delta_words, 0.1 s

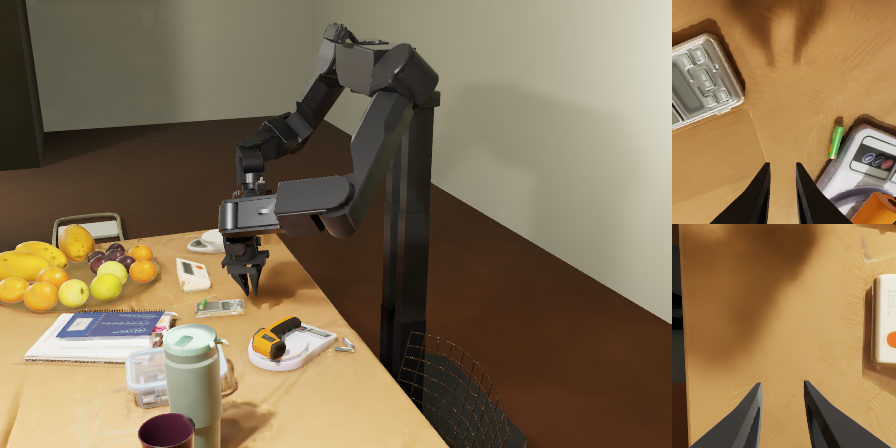R -230 686 1885, 7 91 -42, -93 -9 -35, 29. L -203 735 1547, 12 99 3, 98 -11 -14, 17. Base. Camera 817, 0 34 94, 100 0 0

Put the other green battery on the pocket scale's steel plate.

R right 0 open 1 L right 25 up 6 near 18 tipnear 6 cw 1 open 1 B500500500
